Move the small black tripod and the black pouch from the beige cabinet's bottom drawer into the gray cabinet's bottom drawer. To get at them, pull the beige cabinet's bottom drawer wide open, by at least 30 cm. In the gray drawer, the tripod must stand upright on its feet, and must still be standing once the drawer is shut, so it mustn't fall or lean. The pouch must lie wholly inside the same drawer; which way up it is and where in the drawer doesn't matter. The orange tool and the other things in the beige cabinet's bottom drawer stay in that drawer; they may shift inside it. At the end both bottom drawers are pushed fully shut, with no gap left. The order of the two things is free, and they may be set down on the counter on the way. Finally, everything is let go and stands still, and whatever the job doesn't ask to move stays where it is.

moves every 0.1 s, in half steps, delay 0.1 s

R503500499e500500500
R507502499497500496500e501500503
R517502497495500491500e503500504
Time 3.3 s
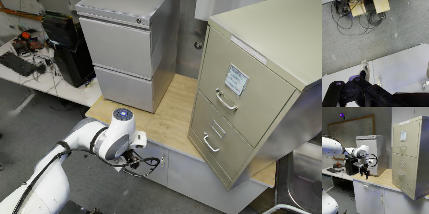C550 R453730354490599497425495566079e397647256

R529504496494498486500e505498507
R540506495490498480500e508498511
R549504499488498474500e511498514
R560504505486498469500e515498520
R569500509486498464500e517496524
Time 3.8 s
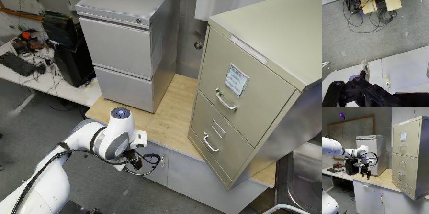C550 R458731352500600491424506564079e398647257

R580494514486498460500e520496527
R587486522486496455500e520496532
R592478529488494452500e521496535
R595470537488492447500e522496537
R597462547489488446500e523498540
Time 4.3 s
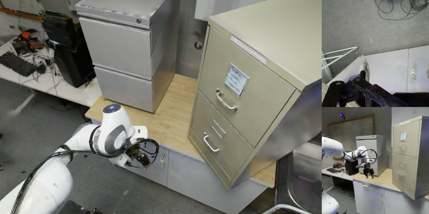C550 R474730352530593481427535559079e400646260

R596454558490486442500e524498543
R595446570493484441500e522498546
R591438582494480439500e523500549
R583432594497478438500e522500551
R572426608499474437500e521502553
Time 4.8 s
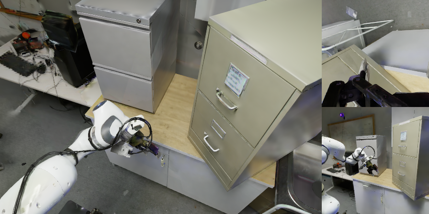C550 R491720362565573481440565547079e403646266

R561422621501470438500e519502552
R546418634503466439500e519504553
R533416643505462440500e518504555
R515416652506460441500e516506554
R498418659507456444500e513506555
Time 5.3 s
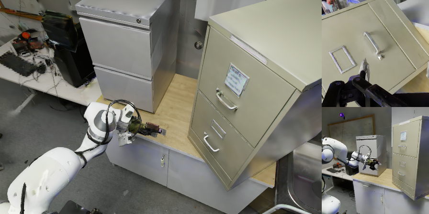C550 R498707381590544497460584536079e406647273

R480422666508454446500e513508555
R464426667509450449500e511510556
R447434670508448451500e509510555
R430442666508446455500e507510554
R416450664507444459500e505512554
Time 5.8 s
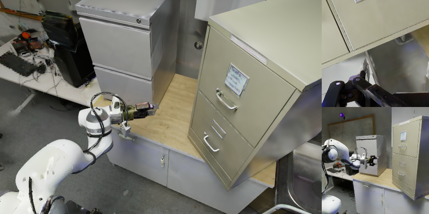C550 R490692412595506531484594530079e407648282

R404458658505444462500e504512551
R394468651504444464500e502512550
R387476641502446468500e501514549
R381486631501446470500e499514548
R382494619500448473500e498514546
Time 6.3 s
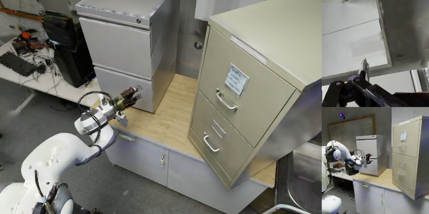C550 R469686438576484562498596528079e407650289

R385500609497450474500e500514542
R390506598495452478500e499514539
R396510587494456479500e498514537
R401512576495460482500e497512534
R408514566494462484500e498512532
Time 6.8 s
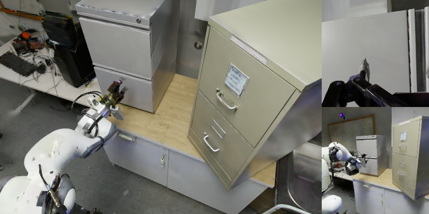C550 R449688452554475581505596527079e406651294

R417516557494466488500e497512530
R430514548494472490500e499510526
R444512542495476493500e498510521
R457508535496482494500e499508520
R471504528497486496500e499506515
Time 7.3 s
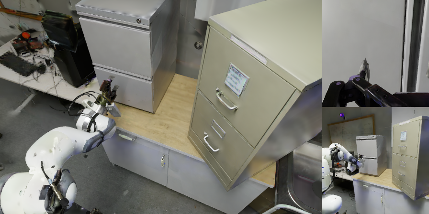C550 R434691460535473590509596525079e405652298

R482502523498490499500e500506513
R490500520497494501500
R494498517
R497496516
R497496514
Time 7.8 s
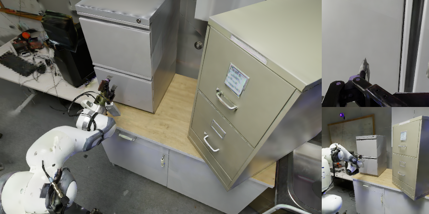C550 R432692461533473591510596525079e405653298

R497498514
R498498513
R499500511
R499500506
hold
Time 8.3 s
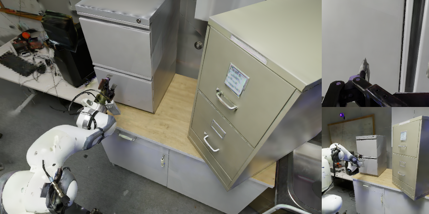C550 R432691462532474591509597524079e405653299

hold
hold
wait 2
R507494517
R514486536500504500500
R518484551500506500500
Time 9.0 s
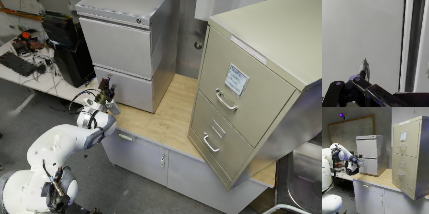C550 R432691464532474591508597524079e405654301

R519486556500508500500
R518492551500510500500
R517498544498508499500
R516502536498508499500
R516502530498506499500
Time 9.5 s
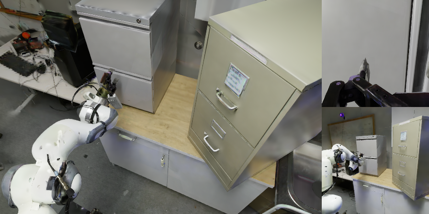C550 R434688472533474591508596525079e406657306

R515502523498506499500
R515500519496506498500
R515500519496506498500
R515500519498506499500
R515500519498506499500
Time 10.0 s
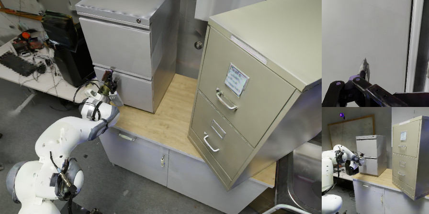C550 R435688475533474591508597525079e406659309

R515502516498506499500
R513504511498506499500
R513502506498506499500
R512502503498506499500
R513500502498506499500
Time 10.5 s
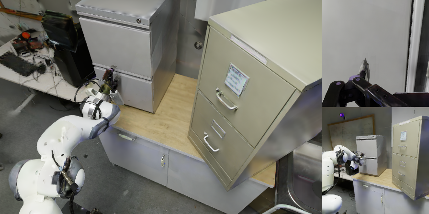C550 R436689477533474591508596525079e406660311

R511500501498506499500
R509502500498506499500
R504502500
hold
hold
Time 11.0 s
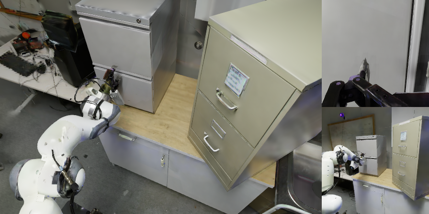C550 R437689477536474590510597524079e407660312

hold
R503498508
R506498514
R509498522
R509500527
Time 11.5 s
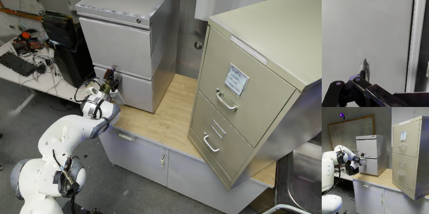C550 R438688478536474590510597524079e407661313

R508500529
R508500529
R507502523
R506506516
R504510511
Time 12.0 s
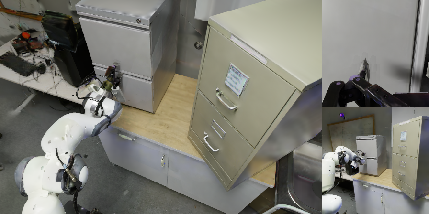C550 R439687482536474590510596525079e408663315

R503512508
R500492504
R499472502
R500472500
R500474500
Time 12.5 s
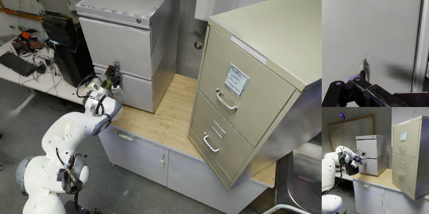C550 R439686482536475590509597523079e408663315

R499474497
R499474497
R499474497
R499474497
R499474497
R499474497
R499474497
R499474497
R499474497
R499474497
R499474497
R497474492
R494474486
R491474478
R488474470
R482474458
R478474445
R473474431
R469474423
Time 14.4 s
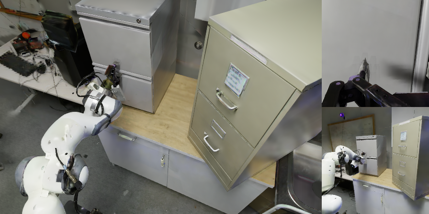C550 R439686481536477591509597522080e408662314

R462476408
R458478398506500496500
R455480387508500497500
R451482381508500497500
R447482372507500499500
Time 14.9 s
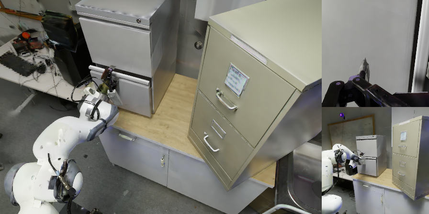C550 R434686471535477591509597521080e406656305

R446482365507500499500
R453482386505500498500
R452484383506500496500
R449484380506500496500
R458484399508500497500
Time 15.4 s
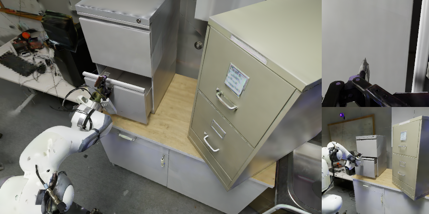C550 R429686458536478591508598521080e404651294

R455484391508500497500
R450484383508500497500
R458484399508500497500
R453484391506500496500
R450486383506498496500
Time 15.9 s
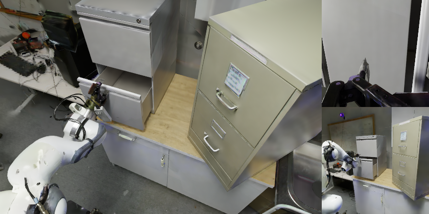C550 R424686445536478590508598521080e403648282

R456486399508498497500
R451486390509498495500
R448486382509498495500
R456486399509500495500
R456488399508498497500
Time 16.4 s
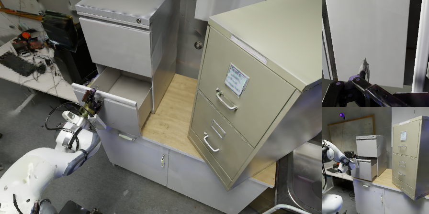C550 R420686435536478590508597521080e402646272

R456488399506498496500
R456488399506498496500
R454490398509498495500
R455490400506498496500
R459492407504498497500
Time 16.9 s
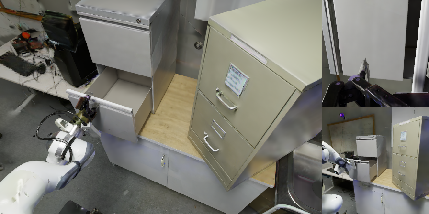C550 R415686423537478590508598520080e402646260

R463492420
R470498434496498500500
R473504447487496505500
R478510458477496507500
R482516469473496509500
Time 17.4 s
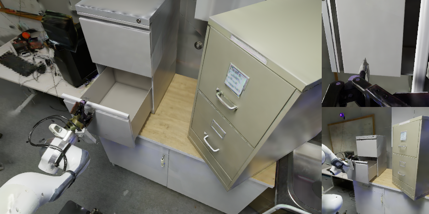C550 R413687416538483591506598516080e402647253

R485518477476496508500
R490522484475496510500
R492528489473496509500
R493528492479496507500
R493528492484496506500
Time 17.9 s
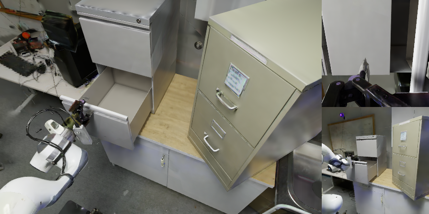C550 R412687415538498593500600502080e402648248

R495528493488498503500
R495528493489498504500
R495528493492498503500
R495528493493498501500
R495528493495498502500
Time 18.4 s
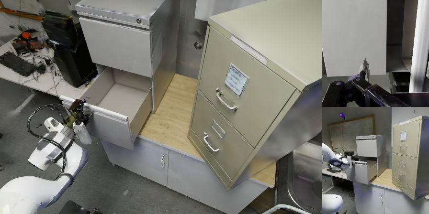C550 R412687415538503593499600498080e402648248

R495528493495498502500
R495528493495498502500
R495528493495498502500
R495528491495498502500
R499528493
R501528494
R504528495
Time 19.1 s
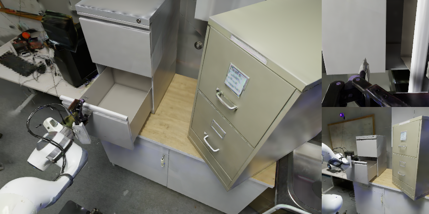C550 R410688415536504593498600497080e402648248

R504524495
R504518497
R505512498
R505512498
R505512498
R504512500
R504510500
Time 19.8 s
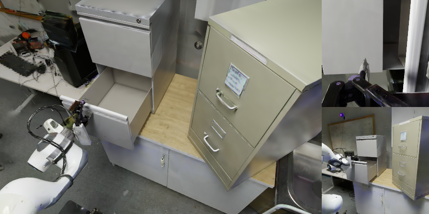C550 R410690414536505593498600496079e402648247

R504508502
R505508503
R505506503
R505506503
R505506503
R505506503
R505506503
R505506503
R505506503
R505506503
R493502477
R481498453503502499500
R473468436500502500500
R469426427501500498500
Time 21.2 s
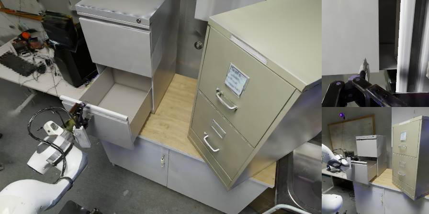C550 R409694411537508593497600493079e402649244

R491402427503506508495
R514404429505510518495
R543428434508516529491
R560452440508520533495
R567468444509522536490
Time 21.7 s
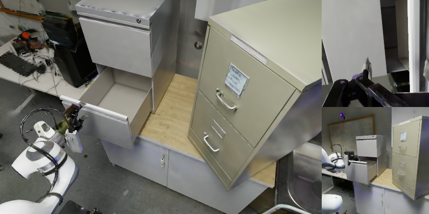C550 R411683401543511590485599495071e401653233

R570472447510524538494
R572472448510524538490
R574468447512526539495
R577468446512526539490
R577468446512528539494
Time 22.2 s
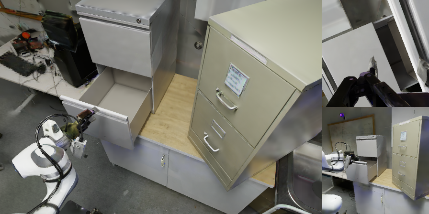C550 R426682392554522581456589506057e401657225

R575468445510528538488
R575468445510528538493
R574468447510528538489
R574470447510526538495
R574468449510526538490
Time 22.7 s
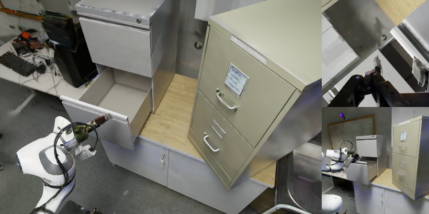C550 R439681384560533573437575519042e402660221

R573466451510526538494
R572462453510526538488
R573460455510526538494
R550460471507518526495
R528464484505508513500
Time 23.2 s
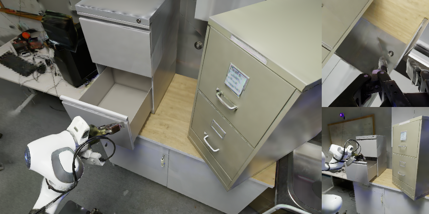C550 R455681375562546563424553537028e404663217

R509466495
R501470498
R500468500
R501468498
R503470499
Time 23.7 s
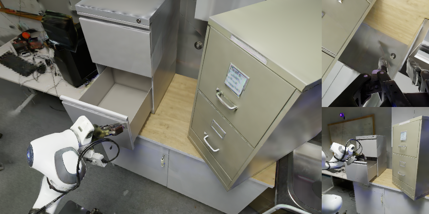C550 R455680374562547563423551538028e405663217

R503480499
R503490499
hold
hold
hold
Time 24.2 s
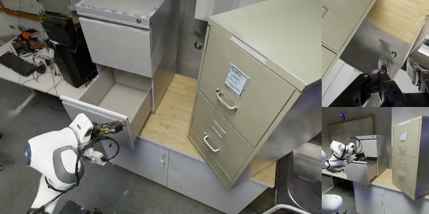C550 R456677374562547563423551538028e406663217

R500504500499502502500e499498502
R503508499500502504500e496496505
R508512502499506511500e491492509
R515518501501508516500e483488516
R525524503500514522500e477482524
R536530504500518527500e470476534
R545534508502522532500e465468545
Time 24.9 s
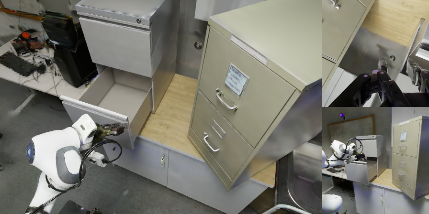C550 R457681373559554560419541542028e404662218

R550538511502524537500e461464552
R554540513505528540500e460462560
R558538517508532544500e460460569
R562538519512534548500e462458575
R567538522516538550500e463458582
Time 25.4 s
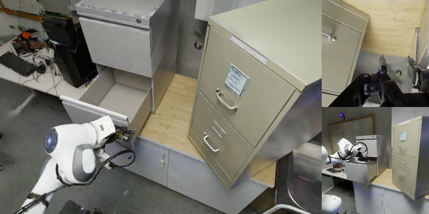C550 R465689372549570552419515556028e400658225

R574536522518540551500e467458586
R580536523519544552500e473460592
R588534525523546553500e481462595
R595532524526550552500e488464599
R606530520527552553500e496466600
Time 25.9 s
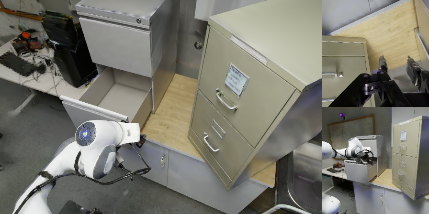C550 R475697373533579551437478575028e396652237

R614530517530554552500e505470600
R622528515531556551500e513474597
R629526509534558550500e521476595
R636526504535560548500e529480592
R640524495535560546500e533484587
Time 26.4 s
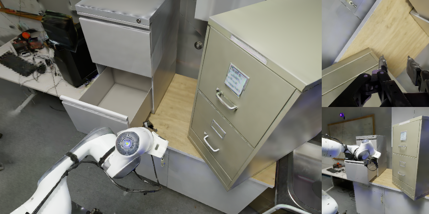C550 R493702374521578559478445580028e397648250

R644524487535560543500e540488582
R645524481534560541500e544490575
R645524475533558538500e549494568
R642524469532558535500e550496562
R638524463531556533500e551498556
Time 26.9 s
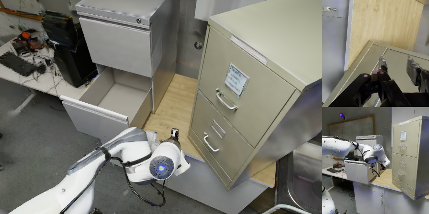C550 R515706370521569570522427565028e403646261

R633524460530552530500e550500549
R623524457527548527500e548502543
R615524456523544522500e546504538
R601524456519540520500e541504531
R588522460515536516500e537504525
